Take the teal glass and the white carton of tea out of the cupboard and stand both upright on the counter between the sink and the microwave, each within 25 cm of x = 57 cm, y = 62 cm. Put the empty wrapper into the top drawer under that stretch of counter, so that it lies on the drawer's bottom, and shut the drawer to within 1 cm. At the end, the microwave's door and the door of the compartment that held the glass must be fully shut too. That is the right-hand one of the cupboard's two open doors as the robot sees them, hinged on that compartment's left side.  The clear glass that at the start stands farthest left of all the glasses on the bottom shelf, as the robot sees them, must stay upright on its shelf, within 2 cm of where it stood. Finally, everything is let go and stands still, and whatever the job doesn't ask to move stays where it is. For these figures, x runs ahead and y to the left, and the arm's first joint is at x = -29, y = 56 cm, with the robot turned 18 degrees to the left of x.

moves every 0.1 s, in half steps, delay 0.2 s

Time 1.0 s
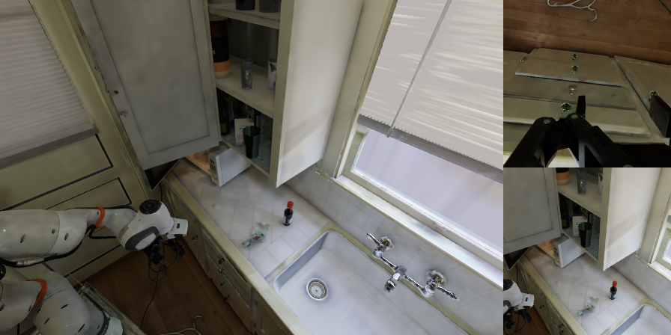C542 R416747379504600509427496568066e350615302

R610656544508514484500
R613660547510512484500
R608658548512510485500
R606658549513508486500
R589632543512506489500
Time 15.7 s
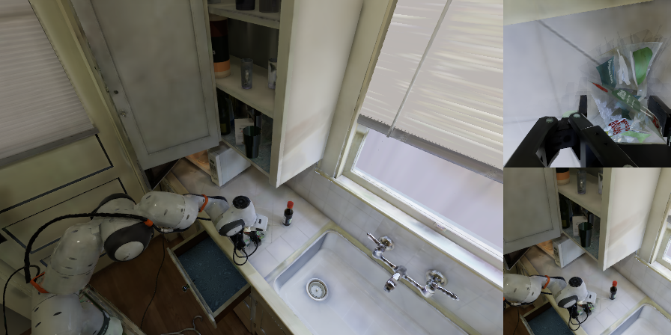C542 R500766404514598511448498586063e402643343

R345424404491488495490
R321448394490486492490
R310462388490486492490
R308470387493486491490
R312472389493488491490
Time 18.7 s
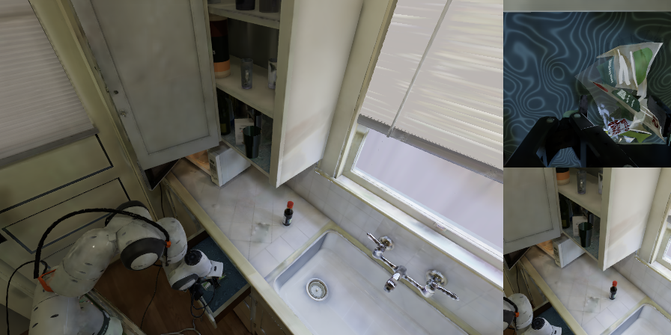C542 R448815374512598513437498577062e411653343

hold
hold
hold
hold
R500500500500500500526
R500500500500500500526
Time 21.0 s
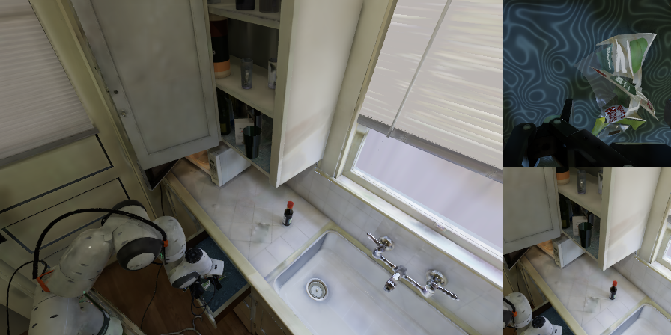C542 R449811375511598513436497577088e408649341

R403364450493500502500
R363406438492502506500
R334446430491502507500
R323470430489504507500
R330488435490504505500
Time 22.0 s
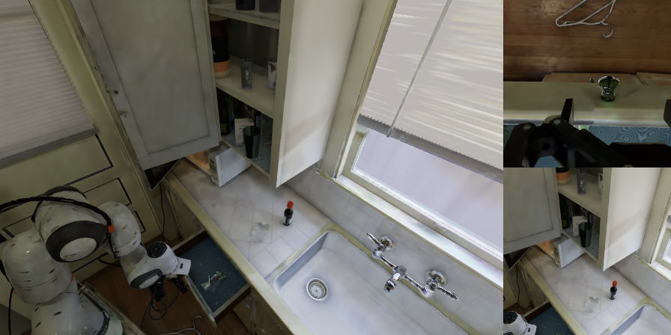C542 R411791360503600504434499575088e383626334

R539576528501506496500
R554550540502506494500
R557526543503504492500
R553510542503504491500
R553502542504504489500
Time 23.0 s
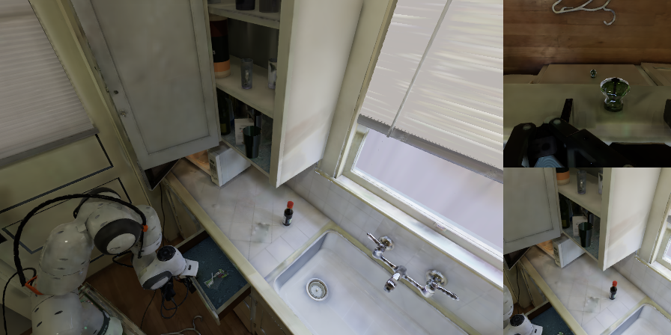C542 R420804368507599508435499576088e396639345

R644496617524504468500
R644496617524502468500
R637496611523502470500
R632496607523502470500
R606498585517502474500
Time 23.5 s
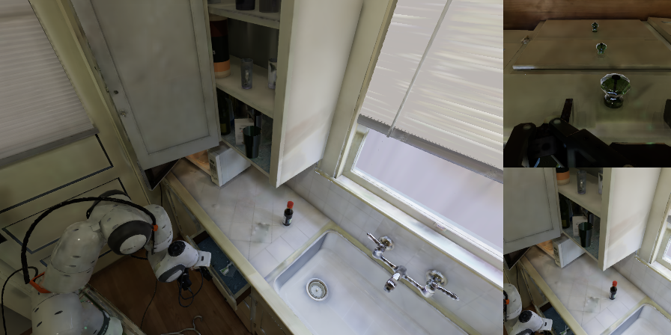C542 R440804385521596519436499577088e401646349

R583498567514502477500
R561498549510500482500
R549496536510500484500
R534496524506500487500
R525496519506500489500
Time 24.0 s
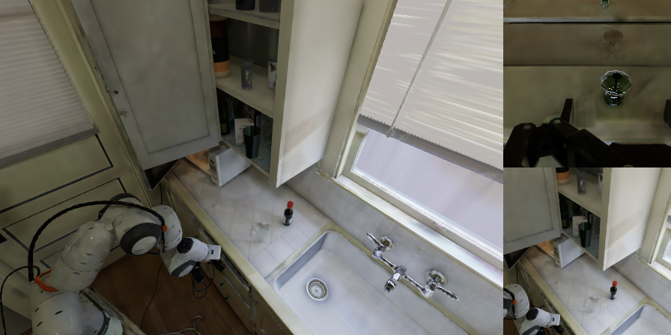C542 R455804397530592526436499577088e405653352

R521496513505500491500
R517494512503500492500
R517494512503500492500
R517494512503500492500
R515494512504500493500
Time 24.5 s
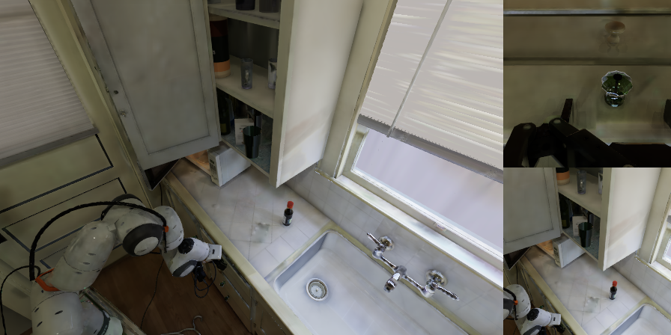C542 R457805398532591528436499577088e405655353

R512494508504502495500
R508496507
R505496504
R504496506
R504496506
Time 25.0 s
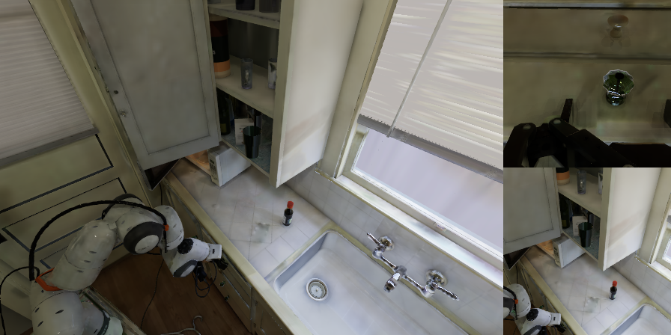C542 R458805399535589528436501577088e405655354

R504496506
R504496506
R504496506
R504496506
R504496506
R504496506
R485478488498502506500
R467462474492502512500
R439432451485500520500
R412402430478498526500
R407360426472488526500
R409330426469478523500
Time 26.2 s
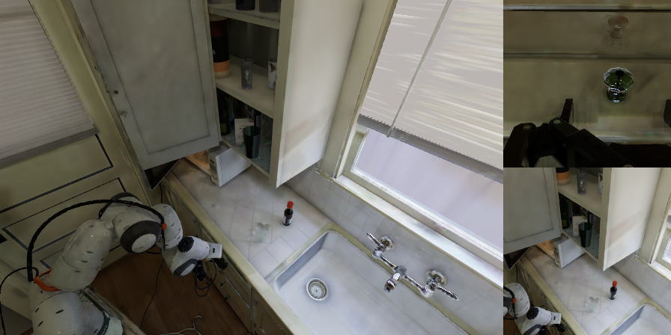C542 R457802398532591526436501577088e402651352

R429304437469466517500
R442292448468458512500
R452290454470452509500
R460294457468450506500
R467302466466442501500
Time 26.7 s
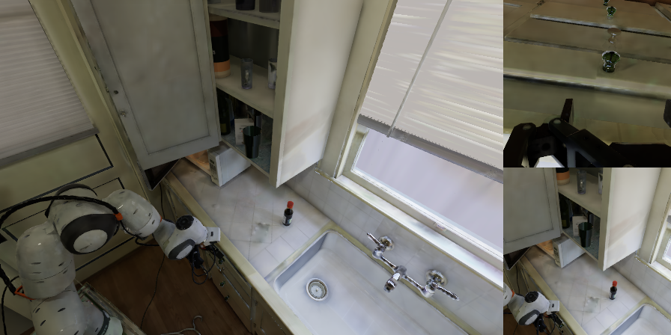C542 R453772393522596515426507567088e382627338

R479308474461434495500
R494316492452420486500
R505322504446408477500
R516338522437396468500
R524352534433388462500
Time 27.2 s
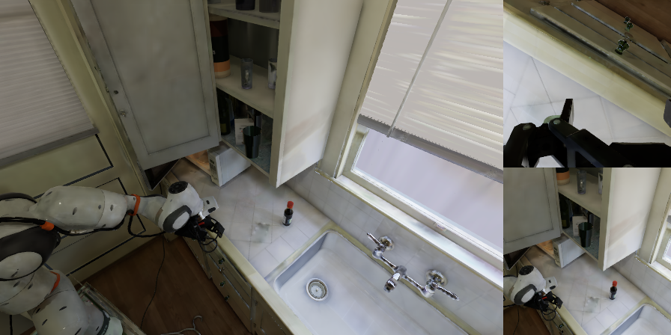C542 R455733393526596504408523532088e364616319

R529368546428386456500
R533380552428386452500
R533384564425388447500
R532382572424390444500
R525380593426394439500
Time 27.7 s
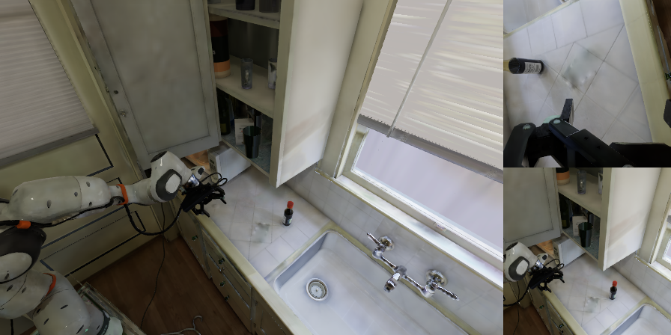C542 R463703405556583498425549456088e358614316

R519378610427398435500
R509386626432408434500
R504392637436418434500
R501402644441426433500
R502408647444432434500
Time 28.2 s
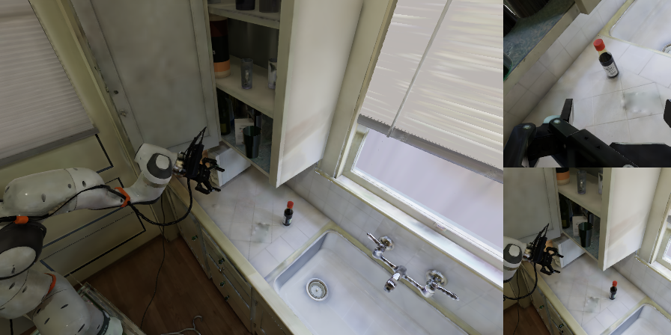C542 R468677426583553515493538408088e358615318

R504430624453446446500
R506448599462458457500
R504474561473474474500
R502492532482486485500
R499504515488494492500
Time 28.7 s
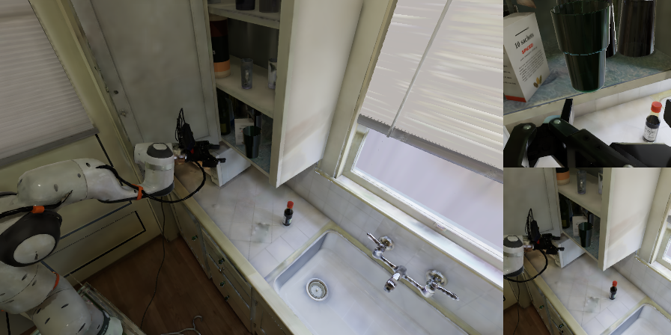C542 R469660449588528538537508407088e362616324

R498510506491496495500
R496512501491498497500
R496512501492498499500
R496510499494500500500
R499508496
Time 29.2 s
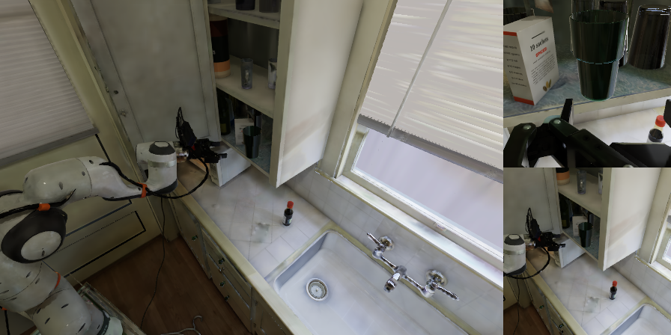C542 R469659452588525540541502409088e363617326

R500506494
R503504492
R503504492
R500504494
R499504496
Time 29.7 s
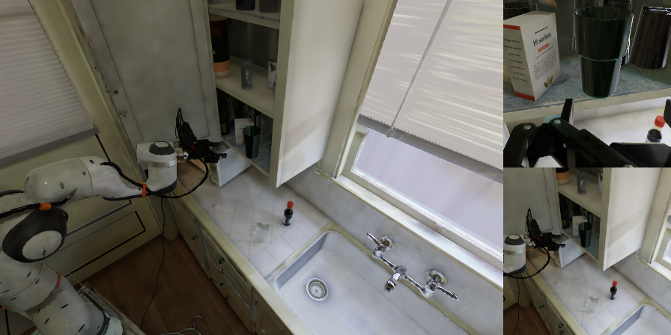C542 R469659453588526540542500409088e363617327

R498502495
R498502495
R499500496
hold
hold
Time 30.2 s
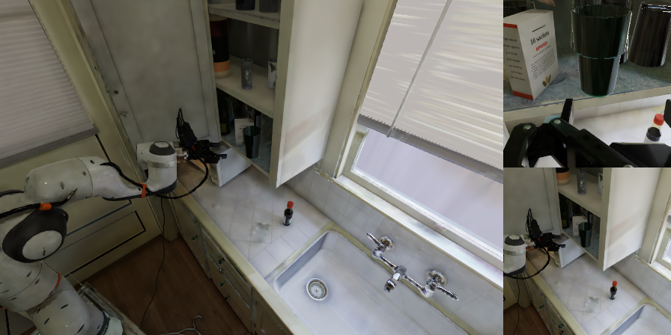C542 R469660452588526540541500409088e364617327

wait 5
R521508513
R545520528
R545520528
R565526546
R575530558
R587530568
R595530573501494498500
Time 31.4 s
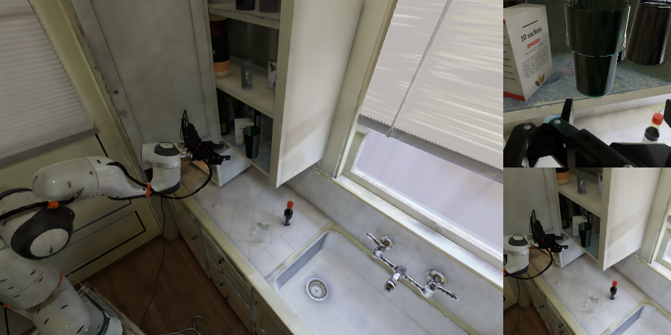C542 R474663453588527538539500408088e366618330

R602528578501492496500
R590520571501492496500
R585514567501492496500
R574508561501492496500
R565504556501492498500
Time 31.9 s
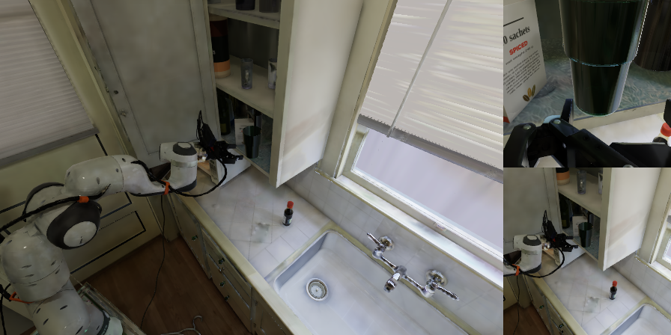C542 R488668460589527537538500408088e376625339

R557504549501494498500
R550506545503494499500
R543506542503494499500
R536508538502492501500
R533506534500492500500
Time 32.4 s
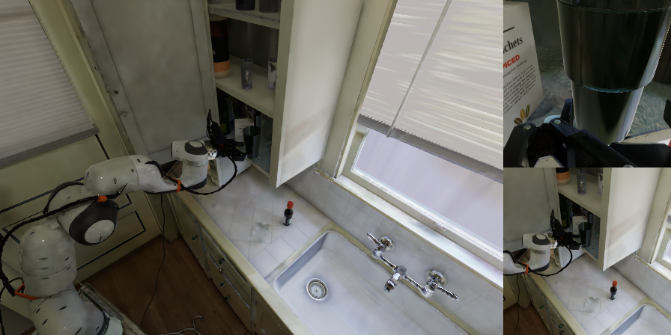C542 R497668465589526537539500408088e382630345

R531506532500494500500
R531506532501494498500
R528506531501494498500
R522508529501494498500
R517508525500494500500
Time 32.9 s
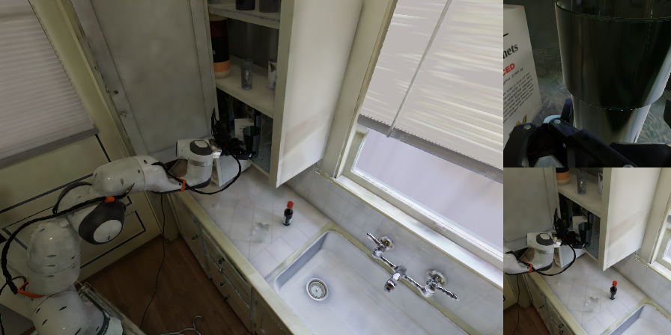C542 R501668467589527537539500408088e385633348

R513506524502494501500
R512506521502494501500
R510506520501494498500
R509506516
R508506513501496498460
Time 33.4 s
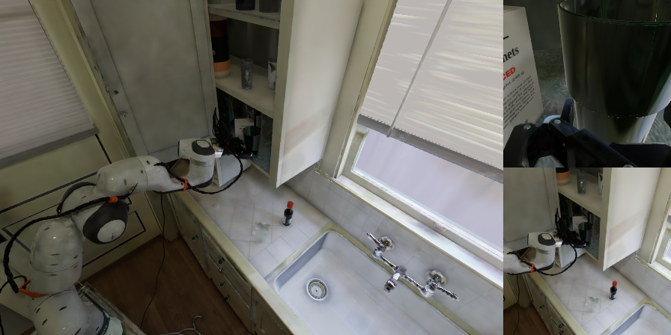C542 R502668469589527538540500408088e386635349

R504502508501498498460
R501498504501498498460
R497496501501500498460
R496496499500500500460
R496496499500500500460
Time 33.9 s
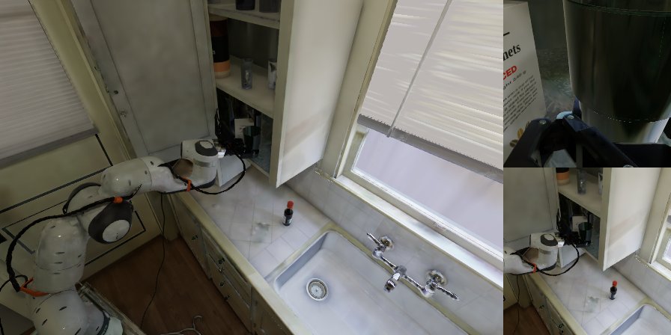C542 R504670471588526540541500409071e388637350

R496496499500500500460
R496496499
R496496499
R499496497
R499496497
R499496496
R499498496
R499498496
R499498496
R488482492
R479464488
R446464473
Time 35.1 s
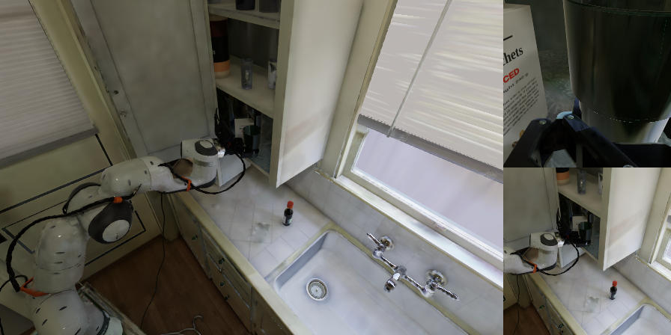C542 R504669471588526540542500409071e387636350

R413474457
R387492442
R372504428
R368518416499506502490
R368528406499508502490
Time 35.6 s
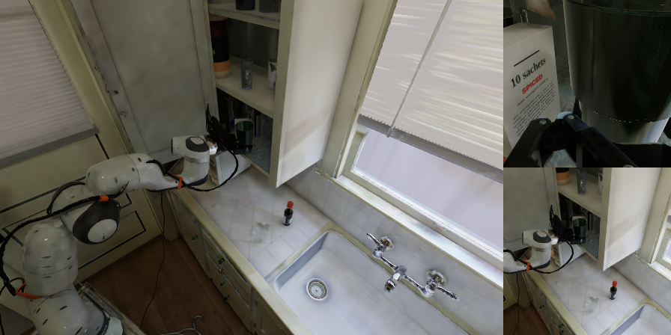C542 R494662469587525542544500410071e381630345

R407572400499510502490
R445612396502510501490
R490650401502510501490
R521668410502512501490
R536672421504512501490
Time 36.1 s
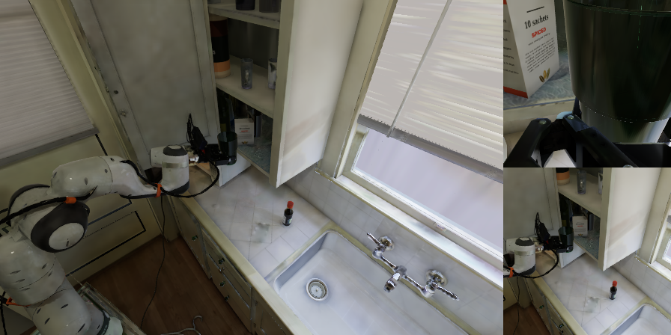C542 R477672457588526540542499409071e370621335

R542668434504510501490
R544668441504508499490
R547668444504508499490
R548668447504508499490
R549668449504508499490
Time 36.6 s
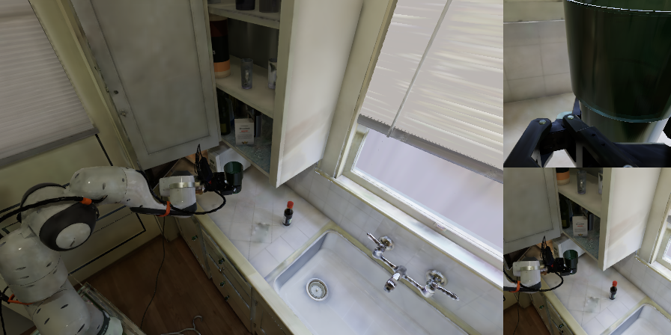C542 R483703441590527535537498407071e374624338

R550668452507508498490
R550668452507508498490
R543658460506506500490
R538646471506504500490
R527616488506502500490
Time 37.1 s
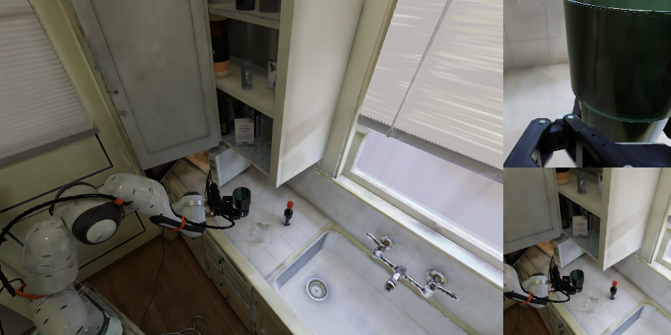C542 R492734429592527529531497405071e384632347

R520594503507500498490
R515574512507500498490
R510564514507498498490
R507544515507498498490
R505528516507498498490
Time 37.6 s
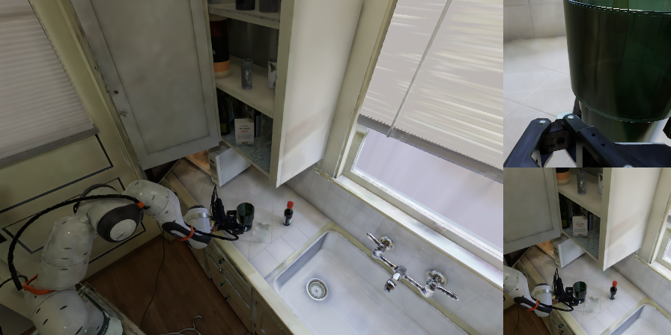C542 R495754424592527527529497404071e391642354

R503514516507498498490
R503508516506498500490
R501506515506498500490
R499508515506498500490
R498508512
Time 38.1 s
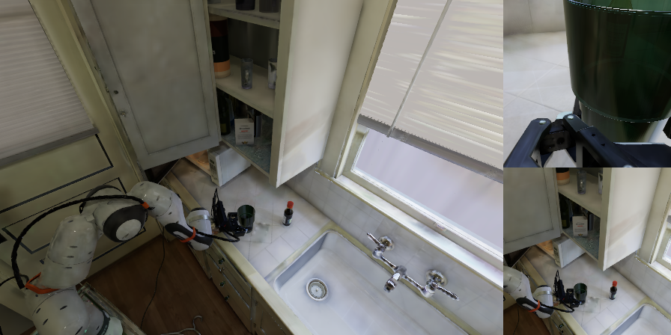C542 R496758425592527528529497404071e392645356

R499508508
R501506503
hold
R503500497
R503498497
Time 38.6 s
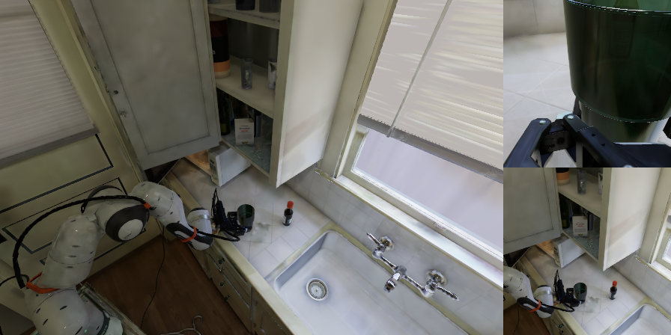C542 R496759427592526529530500405071e393646357

hold
hold
hold
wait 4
R498498499500500500517
R498498499500500500517
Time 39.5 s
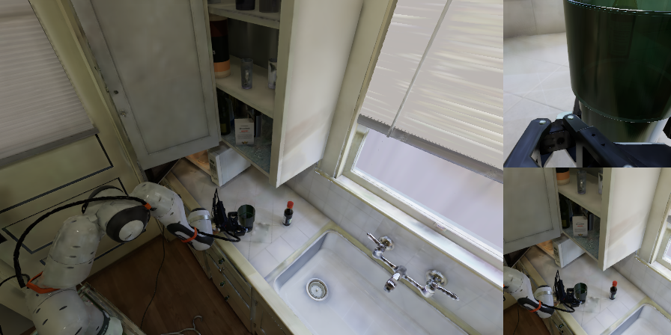C542 R496759426592526529530500405071e393646357

R498498499500500500517
R498498499500500500511
hold
hold
hold
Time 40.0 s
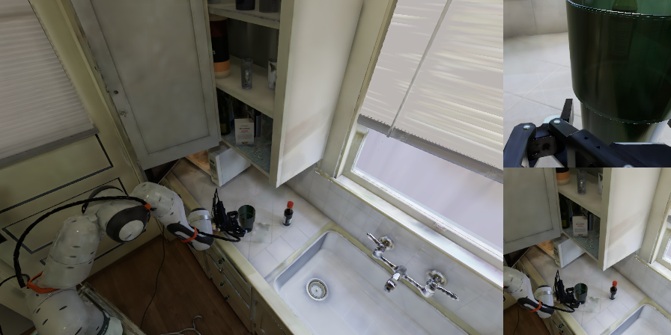C542 R496759426592526529530500405088e393646357

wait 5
R472498490
R447496482
R417492471
R398486465
R386460467500498500500
R383436472502496501500
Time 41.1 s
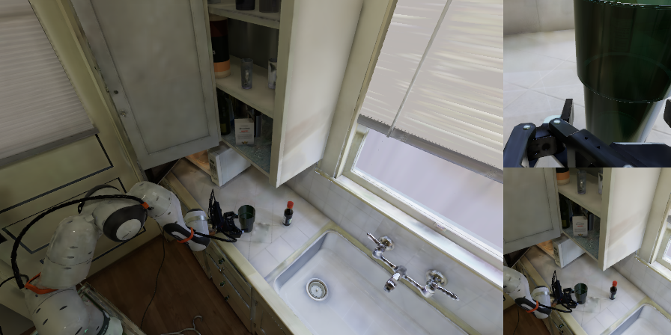C542 R490759425592526530531499405088e391643355

R401386493502488501500
R420348512502482501500
R436322527502476501500
R441312537499472502500
R442314539497470501500
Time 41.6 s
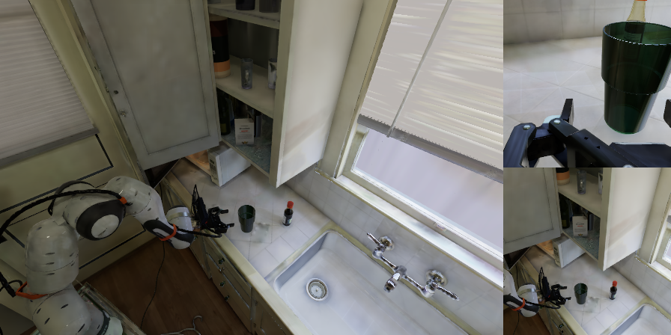C542 R473745427589525538539500408088e380631348

R442320539496470501500
R449328544496470501500
R453334549496472501500
R467340565496474501500
R479348579497478501500
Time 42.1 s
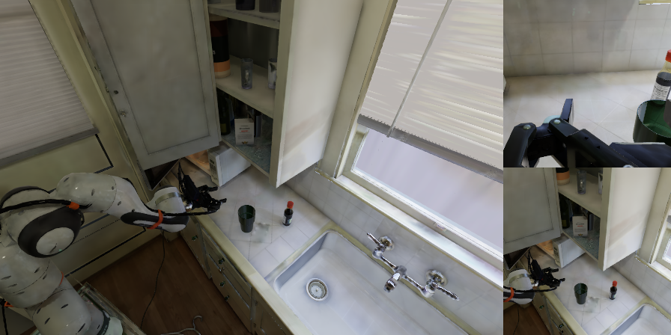C542 R463710437580525554555501417088e367619330

R495362595497482501500
R505374608497486503500
R517392622497490503500
R527406636497494503500
R536420646497496503500
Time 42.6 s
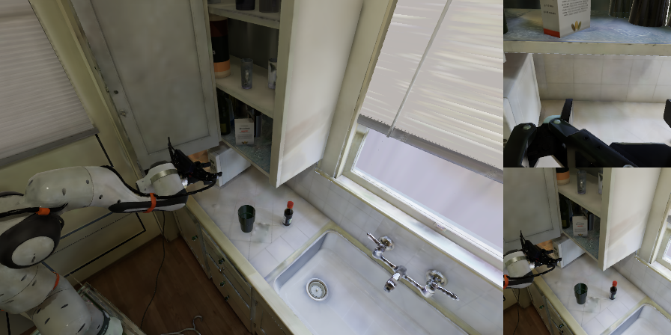C542 R459679450574524563565500424088e363616324

R540428653496496505500
R537444638496494505500
R535454620497494503500
R528476586497494501500
R520492558
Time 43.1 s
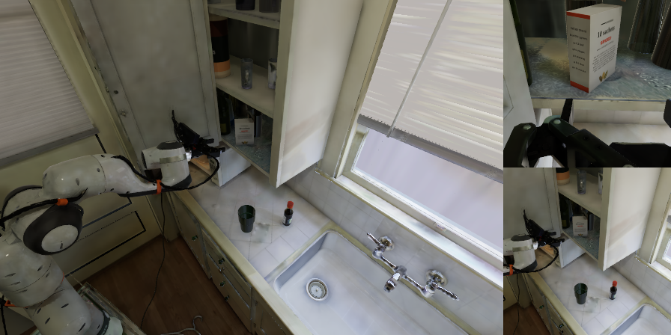C542 R463662470573525563565500424088e369620333

R512502538
R510504527
R507504522
R505504521
R504504518
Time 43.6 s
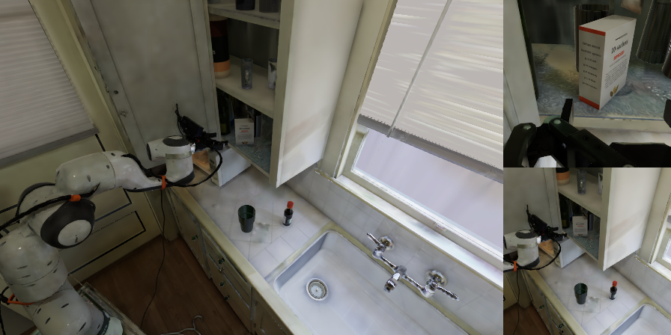C542 R465659476573526564566499425088e372623338

R503504516
R501502509
hold
hold
R499498496
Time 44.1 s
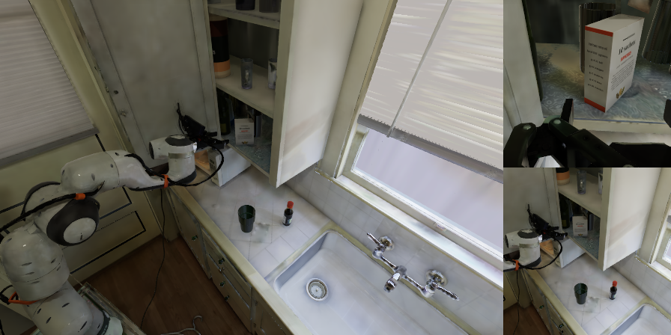C542 R466660479572526565567500426088e373624341

R499500496
R499500496
R499500496
R499500496
R499500496
R499500496
R499500496
R517516512
R536532529
R536530529
R549538547502502501500
R558542558
R561540561
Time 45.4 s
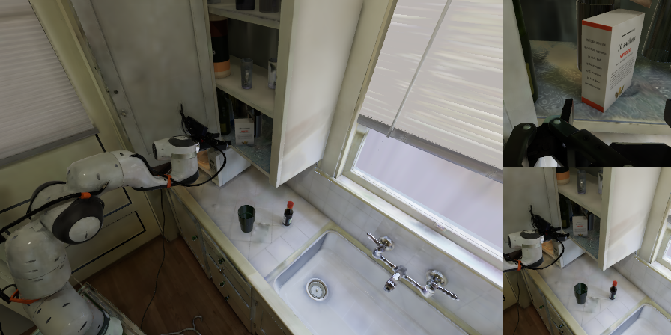C542 R469663480572527564566499425088e375626343

R571536569
R580528574503502499500
R581514577
R579506578
R574502574
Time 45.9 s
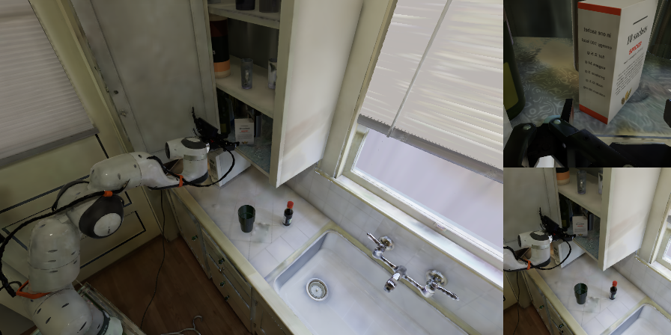C542 R479670489573527562565500424088e383635352

R569500568
R554500551
R540500533
R534498512
R531496496
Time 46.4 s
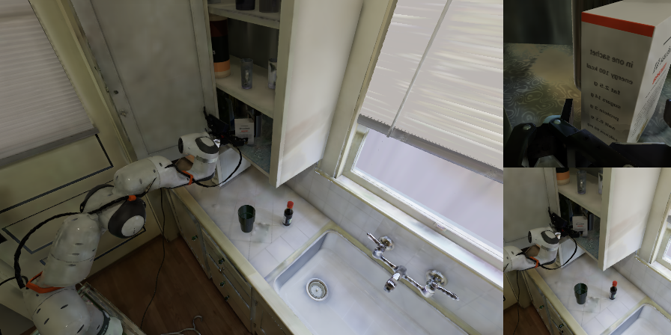C542 R489671499573527563565499424088e391648360

R529496484504504501500
R524498479502506501500
R517500476502510501491
R514500473502512501491
R514500467502516501484
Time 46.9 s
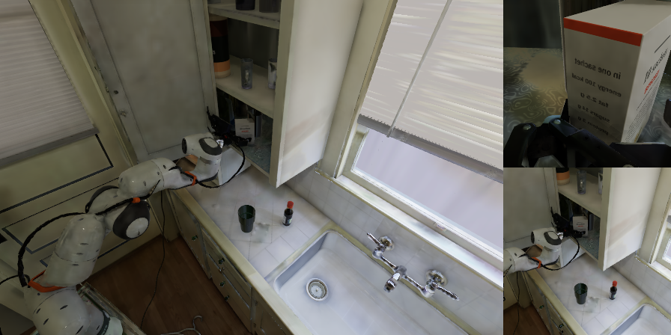C542 R492670498574526562564499424087e393650361

R516500461502518501490
R510500465500516500493
R510500465499516502491
R510502465499516502491
R510502465499516502493
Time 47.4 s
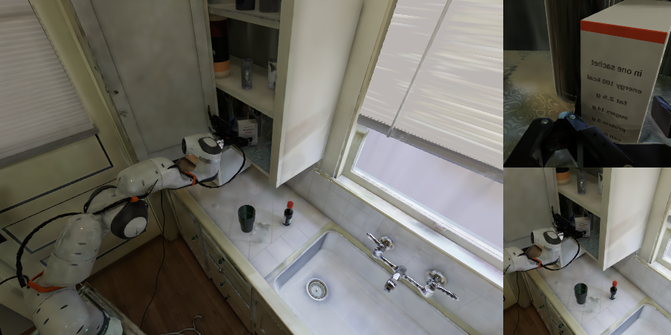C542 R494670496577526559561500421068e392649360

R510504465501516503492
R510504465502518501492
R507504467502516501494
R505502472500514500460
R502502475500510500460
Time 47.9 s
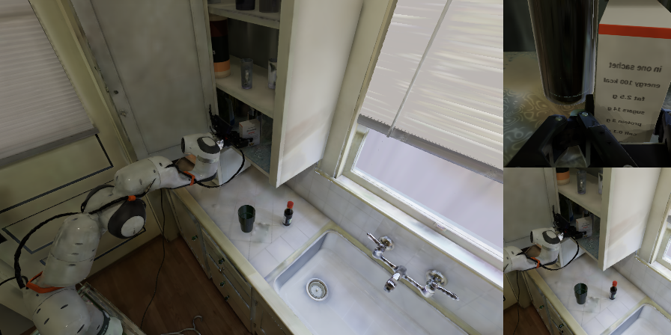C542 R496670493580526554556500417051e391647360

R503500478500508500460
R502500482500508500460
R502502482500508500462
R502502482500508500462
R501502484500506500462
